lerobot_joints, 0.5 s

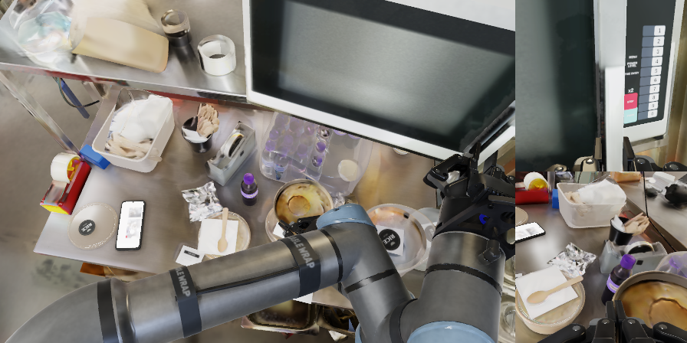R joints -24 -76 -157 18 76 -6, 344 -23 250, 54 63 -56, 83 -52 22, 4. L joints -151 -104 -89 -1 132 -9, 383 -284 592, 93 -31 -18, -31 -95 -1, 20. Camera 77 -6 1040, 45 8 -89, 17 -99 0
{"right_j1.pos": -24.1, "right_j2.pos": -75.5, "right_j3.pos": -157.3, "right_j4.pos": 17.6, "right_j5.pos": 76.0, "right_j6.pos": -6.5, "right_grip.pos": 5, "left_j1.pos": -150.9, "left_j2.pos": -104.0, "left_j3.pos": -88.6, "left_j4.pos": -1.4, "left_j5.pos": 132.0, "left_j6.pos": -9.5, "left_grip.pos": 23}

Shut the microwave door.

{"right_j1.pos": -24.1, "right_j2.pos": -75.5, "right_j3.pos": -157.3, "right_j4.pos": 17.6, "right_j5.pos": 76.0, "right_j6.pos": -6.5, "right_grip.pos": 0, "left_j1.pos": -159.3, "left_j2.pos": -89.6, "left_j3.pos": -105.2, "left_j4.pos": 0.8, "left_j5.pos": 135.0, "left_j6.pos": -10.3, "left_grip.pos": 0}
